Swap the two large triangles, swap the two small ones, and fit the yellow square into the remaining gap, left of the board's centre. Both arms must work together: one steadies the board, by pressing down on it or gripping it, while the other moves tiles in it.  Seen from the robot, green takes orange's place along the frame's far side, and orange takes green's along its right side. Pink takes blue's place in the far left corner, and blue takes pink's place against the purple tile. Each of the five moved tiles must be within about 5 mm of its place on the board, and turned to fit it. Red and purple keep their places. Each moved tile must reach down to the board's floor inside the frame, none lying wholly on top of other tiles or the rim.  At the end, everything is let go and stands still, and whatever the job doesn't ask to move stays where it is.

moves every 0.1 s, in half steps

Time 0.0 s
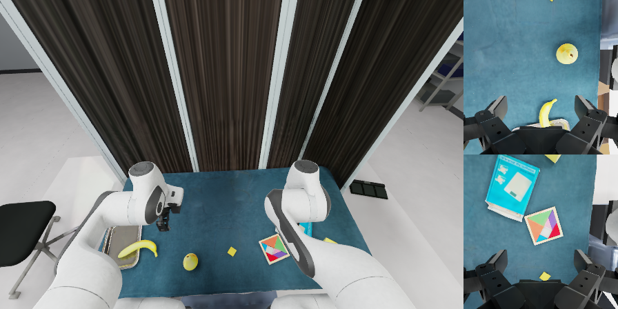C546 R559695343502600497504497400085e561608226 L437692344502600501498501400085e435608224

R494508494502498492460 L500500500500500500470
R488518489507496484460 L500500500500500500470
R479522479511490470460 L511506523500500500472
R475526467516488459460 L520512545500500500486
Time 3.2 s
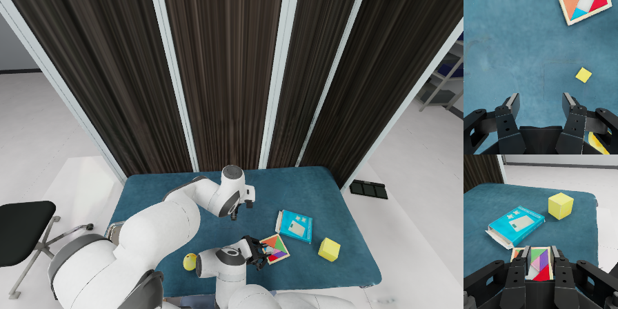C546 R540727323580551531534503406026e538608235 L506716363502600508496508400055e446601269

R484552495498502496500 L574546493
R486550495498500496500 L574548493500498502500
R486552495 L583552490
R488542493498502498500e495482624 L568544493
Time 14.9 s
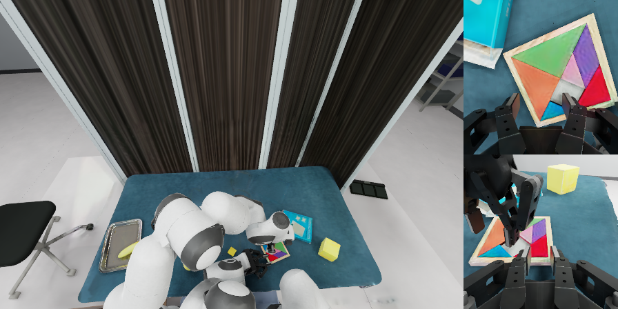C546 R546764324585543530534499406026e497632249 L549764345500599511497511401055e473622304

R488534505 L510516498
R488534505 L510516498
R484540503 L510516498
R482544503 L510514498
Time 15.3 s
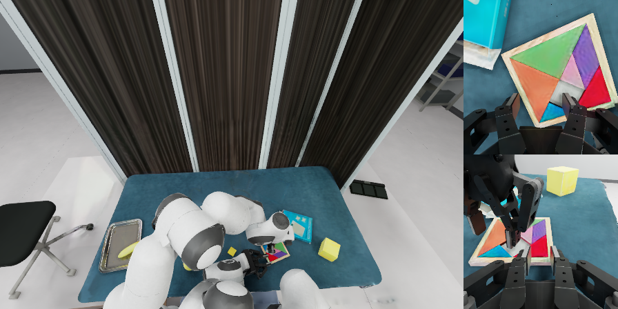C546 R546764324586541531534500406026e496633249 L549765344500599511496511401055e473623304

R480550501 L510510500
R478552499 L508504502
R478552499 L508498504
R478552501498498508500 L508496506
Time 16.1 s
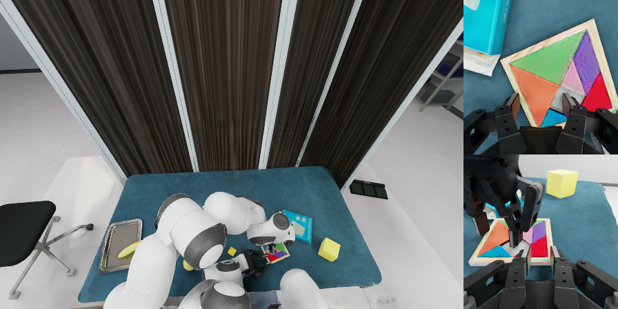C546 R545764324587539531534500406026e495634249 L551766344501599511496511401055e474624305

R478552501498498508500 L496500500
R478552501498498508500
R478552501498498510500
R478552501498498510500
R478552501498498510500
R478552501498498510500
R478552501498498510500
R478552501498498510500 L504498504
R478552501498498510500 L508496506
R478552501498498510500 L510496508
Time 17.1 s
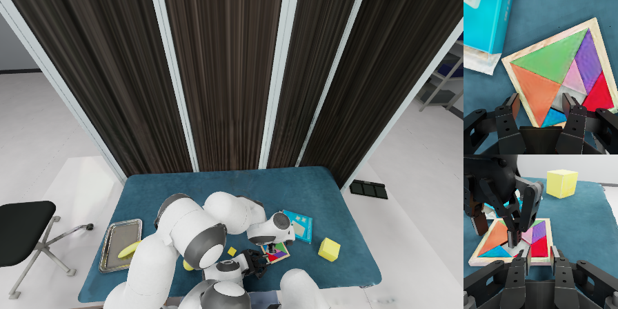C546 R545764324587539531534500406026e495634249 L550766345500599511497511401055e474624305

R478552501498498510500 L512498509
R478552501498498510500 L516500509
R478552501498498510500 L514502507
R478552501498498510500 L512504503
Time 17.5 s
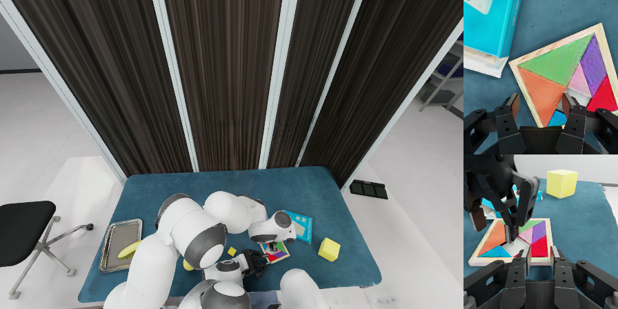C546 R545764324587539531534500406026e495634249 L552765347500599512497512401055e474624305

R478552501498498510500 L508506500
R478552501498498510500 L506506498
R478552501498498510500 L504506496
R478552501498498510500 L504504496
R478552501498498510500 L502504496
R478552501498498510500 L502504496
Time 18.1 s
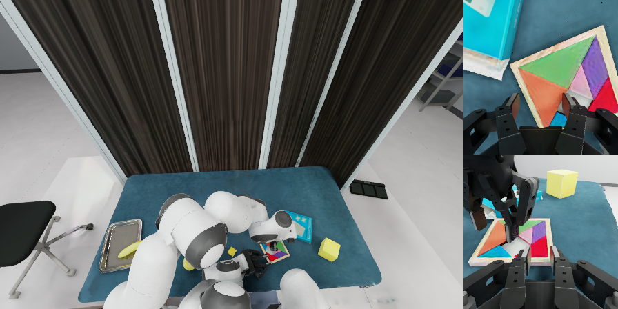C546 R545764324587539531534500406026e495634249 L552765347500599512497512401055e475625306

R478552501498498510500 L502504496
R478552501498498510500 L502504496
R478552501498498510500 L502504496
R474554499498498510500 L502504498
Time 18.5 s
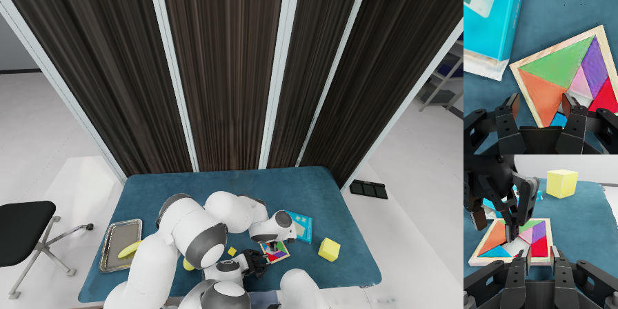C546 R545764324587539531534500406026e495634249 L552765347500599512496512401055e475625306

R470554499498498510500 L504504498
R466556499498498510500 L504502500
R462556498498498510500 L504500500
R462556498498498510500 L504498502
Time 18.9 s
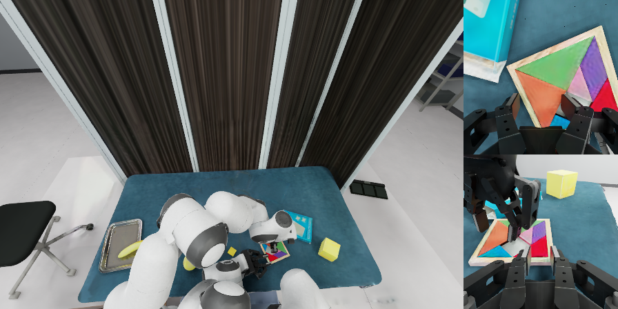C546 R545764324587538531534499406026e495634249 L553766346500599511496511401055e475626306

R464556498498498510500 L504496504
R464556498498498510500 L502494504
R464556498498498510500 L502494504
R464556498497498512500 L502494504
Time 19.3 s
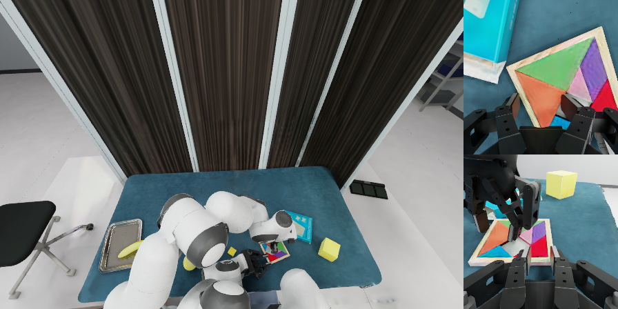C546 R545764324587538531533499406026e495634249 L553766346500599510496510401055e475626306

R464556498497498512500 L502494504
R464556498497498512500 L500494504
R464556498497498512500 L500496502
R464556498497498512500 L498496502
R464556498497498512500 L498496502
R464556498497498512500 L498496502
R464556498497498512500 L496494504492500504500
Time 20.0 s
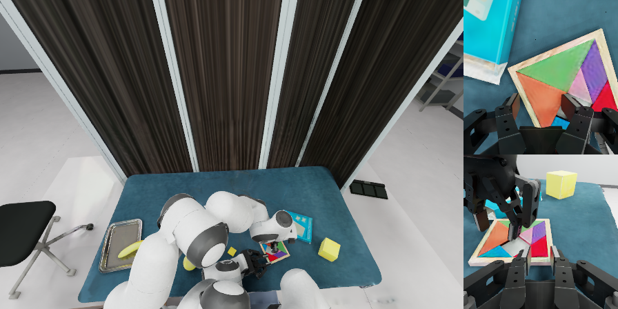C546 R545764324587538531533499406026e495634249 L553766347500599510496510401055e475626307

R464556498497498512500 L492492506482500507500
R464556498497498512500 L494490506474500509500
R464556498497498512500 L494494506470500511500
R464556498497498512500 L496498504470500511500
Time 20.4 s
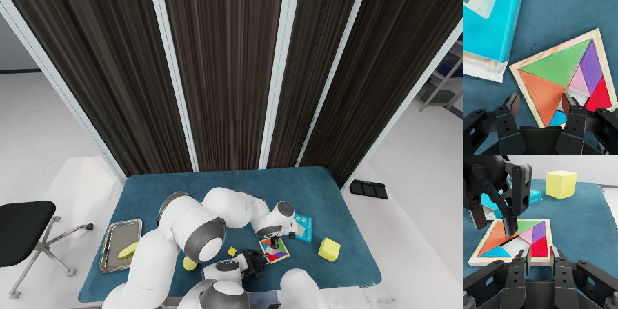C546 R545764324587538531533499406026e495634249 L553764347496600498496498400055e473627310

R464556498497498512500 L498500504468500511500
R464556498497498512500 L502502502467500513500
R464556498497498512500 L502500502467500513500
R464556498497498512500 L502502502478500509500
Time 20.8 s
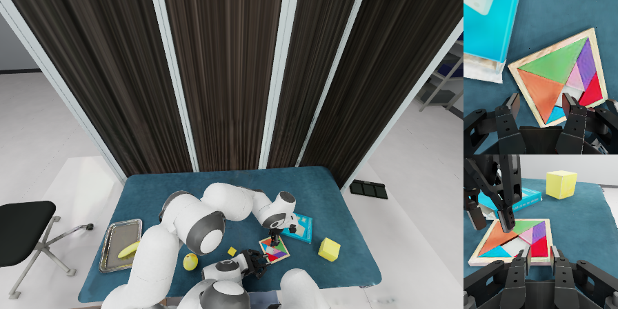C546 R545764324587538531533499406026e495634249 L553763348490598482497482402055e473632314

R464556498497498512500 L502504502486500503500
R464556498497498512500 L498504500494500502500
R464556498497498512500 L494502496
R464556498497498512500 L492498496
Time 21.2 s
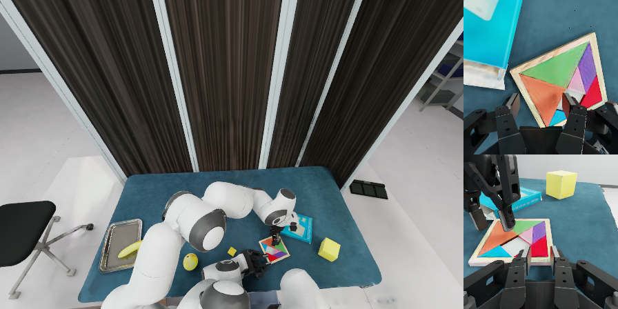C546 R545764324587538531533499406026e495634249 L554764348490597478497478403055e474635317

R464556498497498512500 L490496496
R464556498497498512500 L492496498
R464556498497498512500 L492496500
R464556498497498512500 L494496502
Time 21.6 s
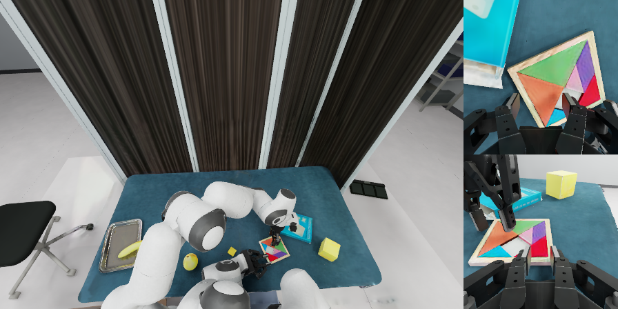C546 R545764324587538531533499406026e495634249 L553764348489597477498477403055e473634317

R464556498497498512500 L494498502
R464556498497498512500 L496498500
R464556498497498512500 L496498500
R464556498497498512500 L498498500
R464556498497498512500 L496498500
R464556498497498512500 L496498500
R464556498497498512500 L496498500
R464556498497498512500 L496498500
R464556498497498512500 L496498500
R464556498497498512500 L496498500
R464556498497498512500 L496498500
R464556498497498512500 L496498500
R464556498497498512500
R464556498497498512500
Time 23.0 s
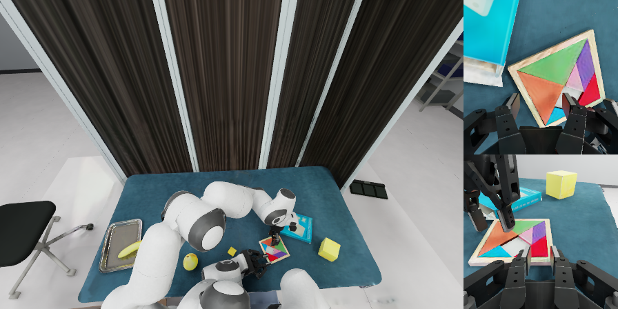C546 R545764324587538531533499406026e495634249 L553764348489597477498477403055e473634317

R464556498497498512500
R464556498497498512500
R464556498497498512500
R464556498497498512500
R464556498497498512500
R464556498497498512500 L496498498514500495500
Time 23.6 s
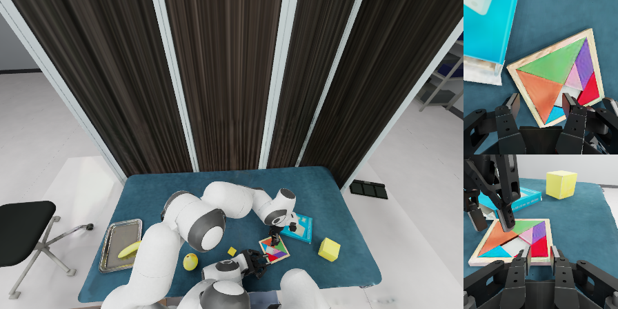C546 R545764324587538531533499406026e495634249 L553763348489597478497478403055e473633316

R464556498497498512500 L490494494528500491500
R464556498497498512500 L485490485543500486500
R464556498497498512500 L475484477553498484500
R464556498497498512500 L473488475549498486500
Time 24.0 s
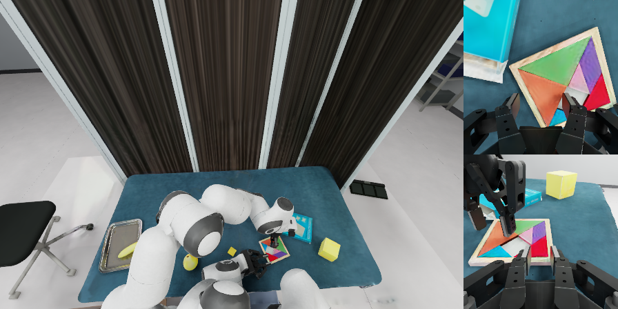C546 R545764324587538531533499406026e495634249 L552764347496600497495497400055e472628311

R464556498497498512500 L475492475541498488500
R464556498497498512500 L483494483524498493500
R464556498497498512500 L492496494512496495500
R464556498497498512500 L500498502506496496500
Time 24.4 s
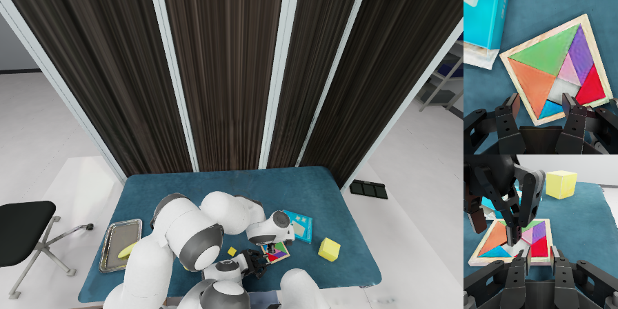C546 R545764324587538531533499406026e495634249 L549763344499600509495509401055e472622304

R464556498497498512500 L506500508504496498500
R464556498497498512500 L506502506
R464556498497498512500 L508502504
R464556498497498512500 L510502502
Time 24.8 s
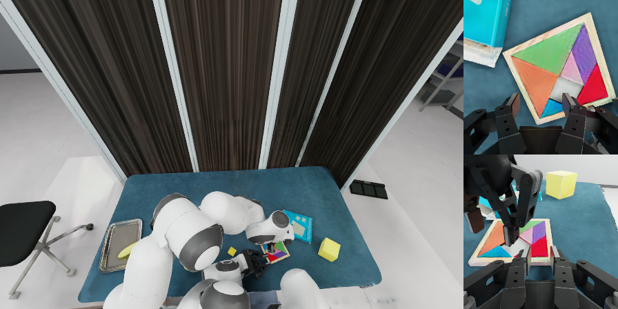C546 R545764324587538531533499406026e495634249 L548763344500599510496510401055e472622304

R464556498497498512500 L508502500
R464556498497498512500 L506502502
R464556498497498512500 L504500502
R464556498497498512500 L504500504
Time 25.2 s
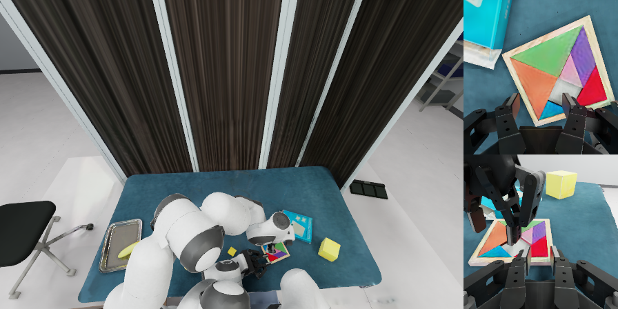C546 R545764324587538531533499406026e495634249 L549763344500599511496511401055e473622303

R464556498497498512500 L504500504
R464556498497498512500 L504500504
R464556498497498512500
R464556498497496512500
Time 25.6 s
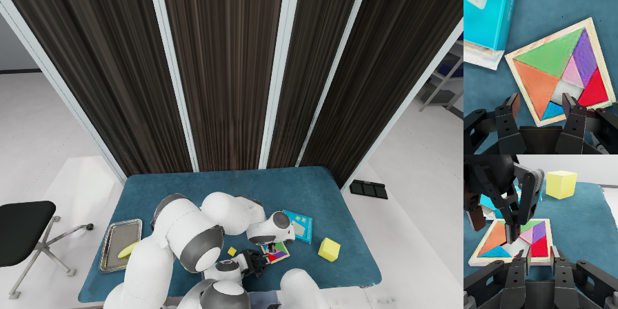C546 R545764324587538531533499406026e495634249 L549763345500599511497511401055e473622303

R464556498497498512500
R464556498497498512500 L500504500
R464556498497498512500 L500504500
R464556498497498512500 L500504500
R464556498497498512500 L500504500
R464556498497498512500 L500504500
R464556498497498512500
R464556498497498512500
R464556498497498512500
R464556498497498512500
R464556498497496512500 L504508498
R464556498497498512500 L508512498
R464556498497498512500 L506510498
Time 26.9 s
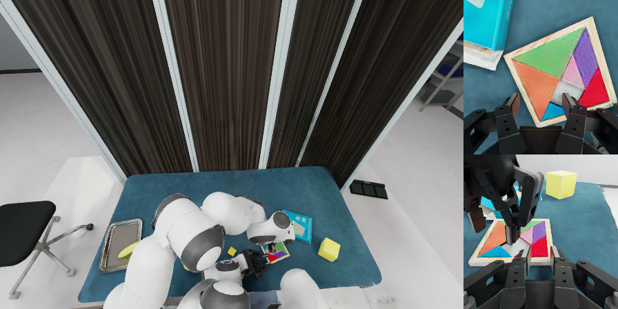C546 R545764324587538530533499406026e495634249 L550764345500599511497511401055e473622304

R464556498497496512500 L506514498
R464556498497496512500 L504516498
R464556498497498512500 L504512500
R464556498497496512500 L504508500
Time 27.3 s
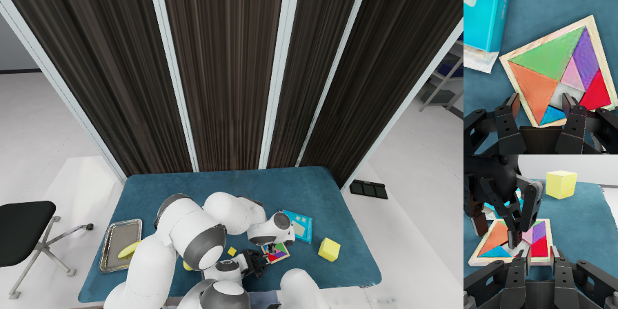C546 R545764324587538530533499406026e495634249 L550766344499599510496510401055e474624305

R464556498497496512500 L504502500
R464556498497498512500 L504500500
R464556498497496512500 L504498500
R464556498497498512500
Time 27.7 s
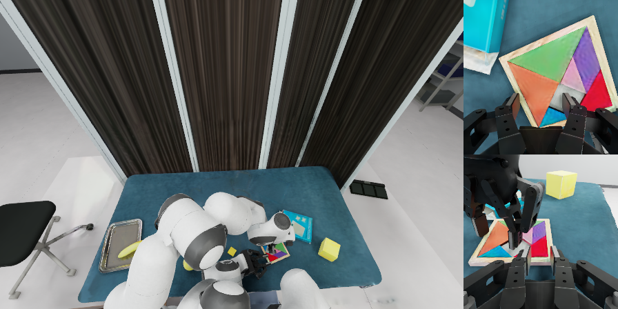C546 R545764324587538530533499406026e495634249 L550766344499599510496510401055e474624305

R464556498497498512500
R464556498497498512500
R464556498497496512500
R464556498497496512500
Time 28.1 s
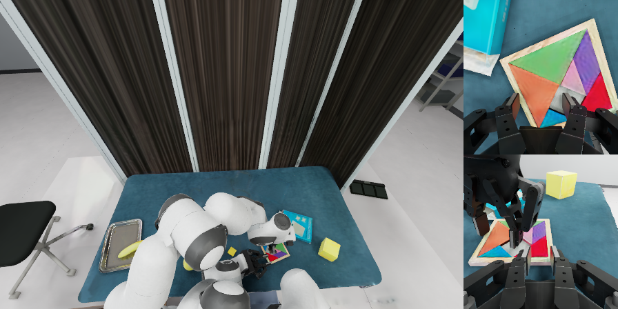C546 R545764324587538530533499406026e495634249 L551766344500599511497511401055e475624305

R464556498497496512500 L502498504
R464556498497496512500 L506498508
R464556498497496512500 L508498508
R464556498497496512500 L511500513
R464556498497496512500 L513502513
R464556498497498512500 L513504513
